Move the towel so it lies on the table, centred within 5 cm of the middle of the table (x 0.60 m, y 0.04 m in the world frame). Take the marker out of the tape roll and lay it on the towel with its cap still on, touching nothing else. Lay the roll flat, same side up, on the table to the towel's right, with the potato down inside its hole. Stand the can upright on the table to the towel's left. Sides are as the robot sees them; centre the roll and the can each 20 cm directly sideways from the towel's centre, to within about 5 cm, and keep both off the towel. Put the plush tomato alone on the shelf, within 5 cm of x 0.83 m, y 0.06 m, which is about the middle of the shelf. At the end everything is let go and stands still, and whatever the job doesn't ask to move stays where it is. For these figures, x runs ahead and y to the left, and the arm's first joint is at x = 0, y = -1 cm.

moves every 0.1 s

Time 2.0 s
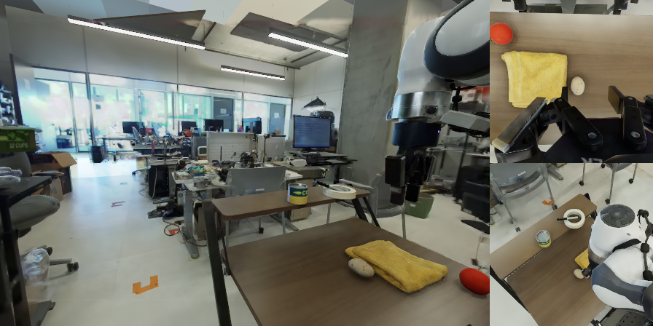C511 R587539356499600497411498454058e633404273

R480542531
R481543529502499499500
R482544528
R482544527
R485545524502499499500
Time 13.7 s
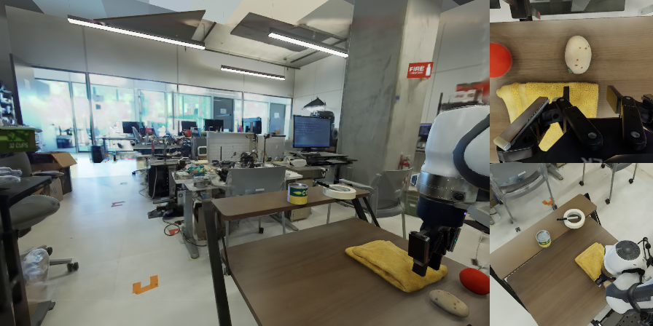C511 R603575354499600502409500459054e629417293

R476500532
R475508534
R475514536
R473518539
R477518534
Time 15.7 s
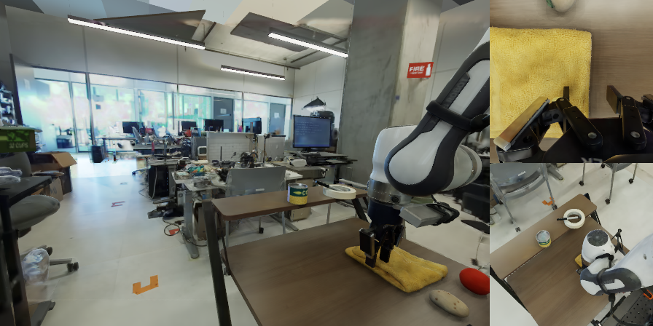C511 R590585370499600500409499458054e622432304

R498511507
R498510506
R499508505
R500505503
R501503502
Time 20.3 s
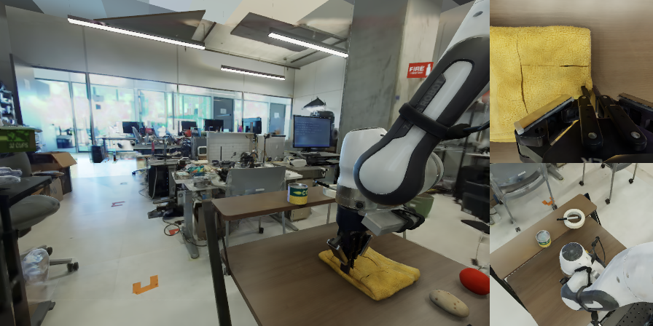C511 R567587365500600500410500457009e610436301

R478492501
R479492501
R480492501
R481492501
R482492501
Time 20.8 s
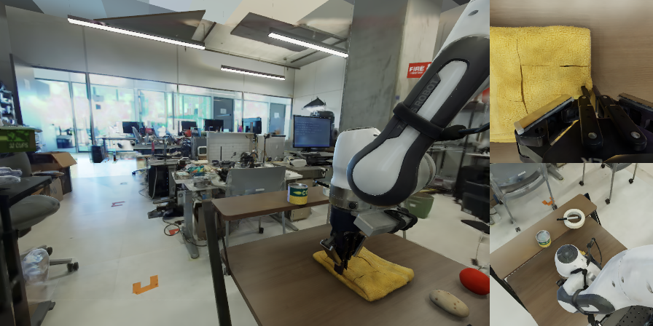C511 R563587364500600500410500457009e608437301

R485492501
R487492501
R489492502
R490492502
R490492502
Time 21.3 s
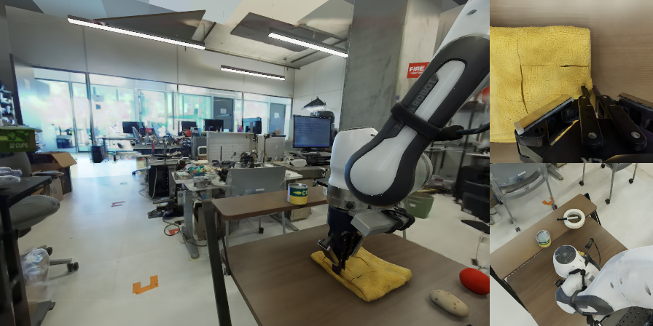C511 R561587364501600500410500457009e608437300

R491492502
R493493502
R497495501
R500497501
R501498500
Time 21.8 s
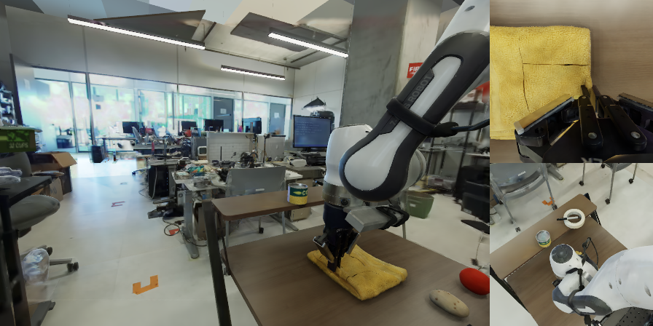C511 R559586365500600500410500457009e607437300

R502498499
R502498499
R502498499
R502498499
R502498499
R502498499
R502498499
R502498499
R502498499500500500520
R502498499500500500520
R502487500501497501520
R503476501501494501512
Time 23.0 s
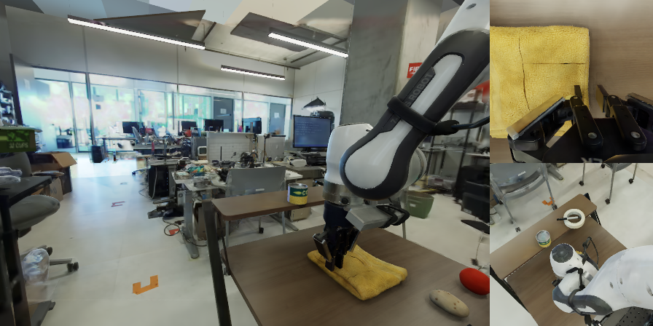C511 R559584365500600500410500457027e609436300

R509462514503487502500
R516452525504480503500
R524450537504475504500
R529452544504473504500
R529462544504474504500
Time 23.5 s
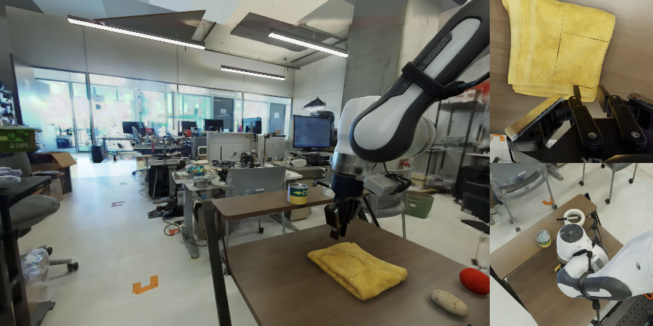C511 R566568377495600504421498438029e617428299

R524471541504476503500
R518478538504478503500
R513481539504479503500
R513482541504479503500
R513482542504479503500
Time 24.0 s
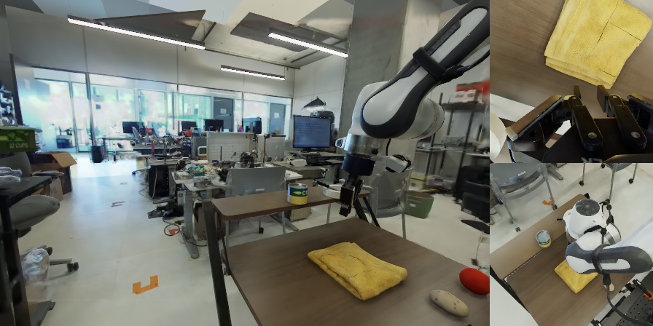C511 R575558390489599506439499421029e628426302

R515483544504479503500
R515484546504479503500
R514486547504480503500
R513488548504480504500
R512490550504480504500
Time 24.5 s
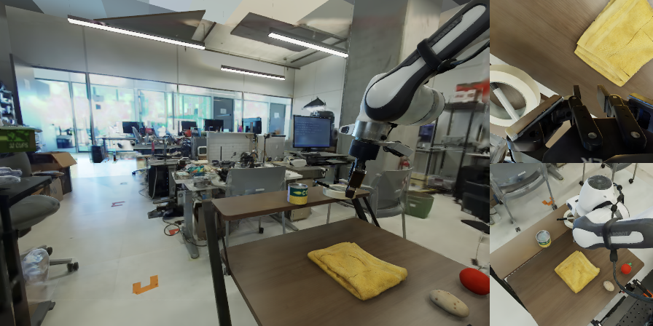C511 R583549403485599508459501409029e635427304

R512491550504481504500
R512491551504481505500
R512491552504480505500
R512491552504481505500
R512492552504482505500
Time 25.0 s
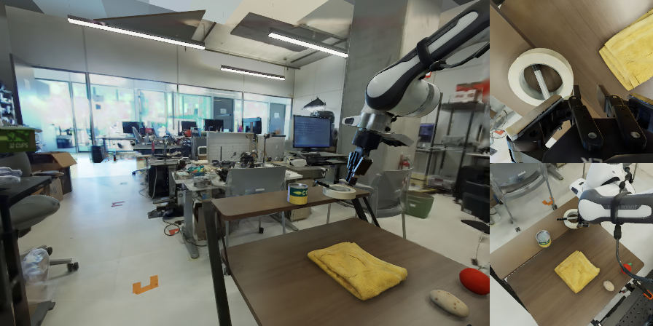C511 R591542417480598507480503402029e641432309

R510495549504483505500
R508498545504485505500
R506500540504487505500
R504502535503490504500
R500508529502492503500
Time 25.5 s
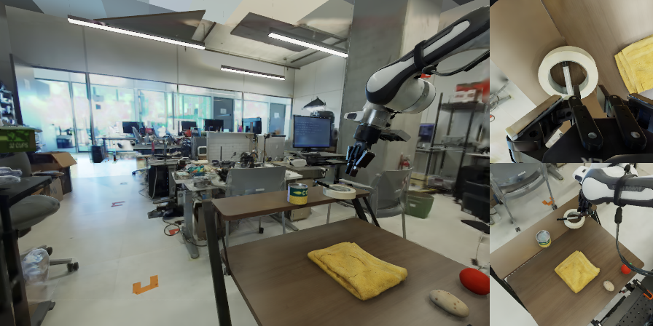C511 R595538428476597506495505400029e644439314

R497513524502494503500
R496517520502496503500
R496519518502497502500
R497518517502497502500
R497517517502497501500
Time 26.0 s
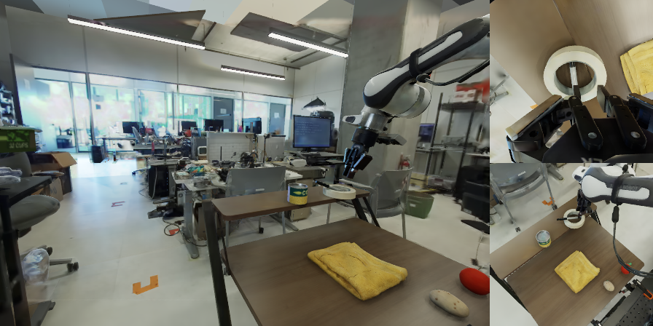C511 R595541431474596506499506400029e644444316

R497515516502497501500
R497513514502497501500
R498511513502498500500
R498509512
R499508511
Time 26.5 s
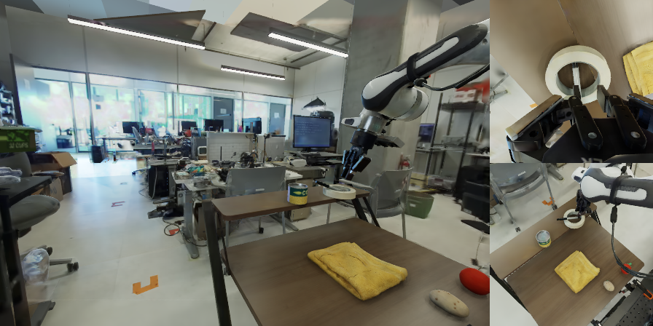C511 R594543432473596506499506400029e644447318

R499508511
R500508511
R500508510
R500505508
R500502506
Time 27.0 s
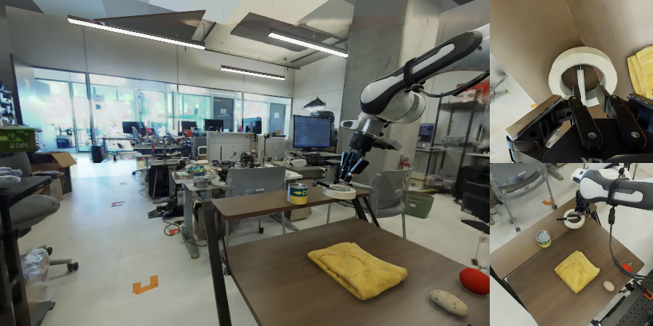C511 R594545434473596506501507400029e643450319

R500499503
R500497501
R501497499
R501498498
R501499497
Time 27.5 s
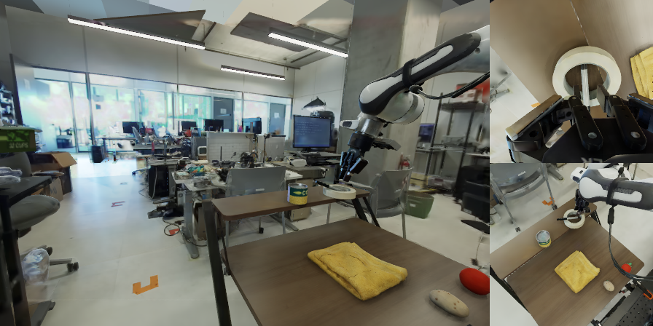C511 R594545435473596507501508400029e643451319

R501499497
R501499497
R501499497
R501499498
R501499498
R496509499501497500500
R493517500502494500500
R490522501503493500500
R490522503503494501500
R491522505503497501500
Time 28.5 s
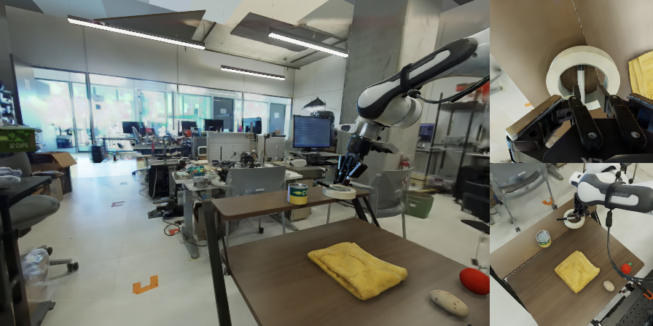C511 R592549434473596505508508401029e642453319

R492519508503499502500
R493517509503500502500
R493515510503500501500
R494511510503500501500
R494511511503501501500
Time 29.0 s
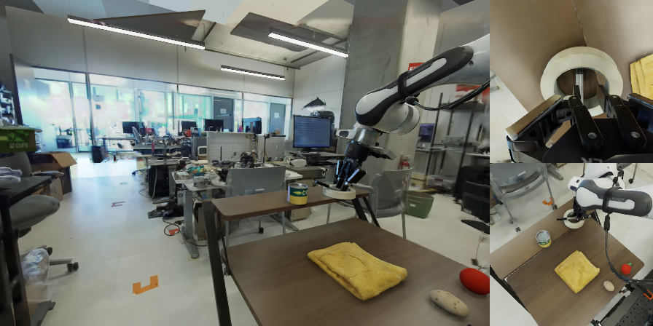C511 R591554433473596505509507401029e642455320

R494511512503501502500
R494513512503501502500
R495512512503501501500
R495510511503501501500
R495508511503501501500
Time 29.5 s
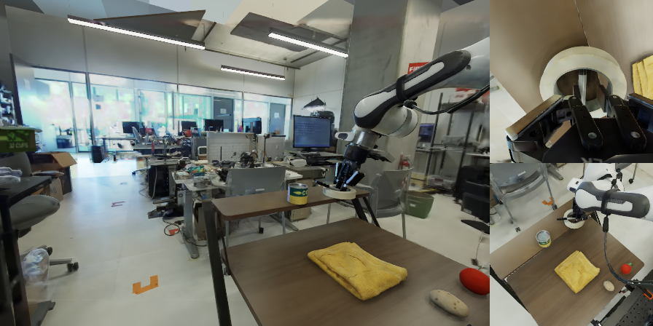C511 R590556433473596505509508401029e641457321

R496506511503501501500
R497505511503501501500
R497505511503501501500
R498505509
R498504506
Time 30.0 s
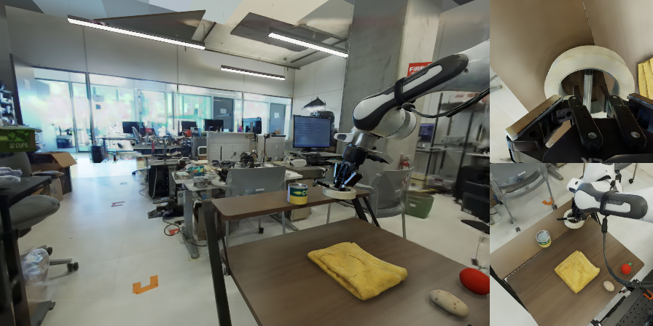C511 R589557435472596507508510401029e641458321

R499502504
hold
hold
hold
R501499498
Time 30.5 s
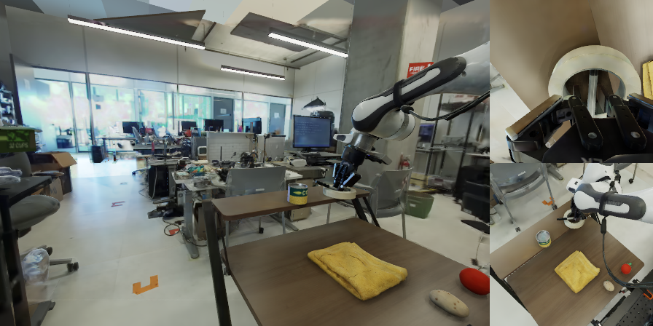C511 R589557437472596508508511401029e640460321

R501500498
R501500498
R501500498
R501500498
R501500498
R501500498
R501500498499500500471
R501500497499500500471
R500500497499500500473
R500500497499500500483
